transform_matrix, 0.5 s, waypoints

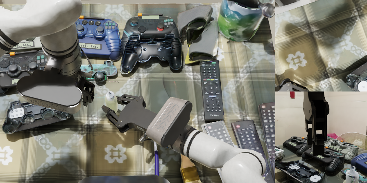R 370 24 62, 56 75 -36, 80 -60 -1, 26. L 358 100 141, 1 -1 -100, 35 94 0, 44. Camera 12 6 873, 43 -4 -90, -3 -100 3
right matrix: 0.224 0.797 0.561 0.370 0.281 -0.604 0.746 0.024 0.933 -0.009 -0.359 0.062; gripper: 0.026
left matrix: -0.936 0.351 0.013 0.358 0.351 0.936 -0.006 0.100 -0.014 -0.001 -1.000 0.141; gripper: 0.044

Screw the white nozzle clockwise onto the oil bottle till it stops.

right matrix: 0.280 0.620 0.733 0.409 0.220 -0.785 0.579 -0.086 0.935 -0.001 -0.356 0.077; gripper: 0.000
left matrix: -0.940 0.342 0.010 0.353 0.342 0.940 -0.003 0.171 -0.010 0.000 -1.000 0.157; gripper: 0.045
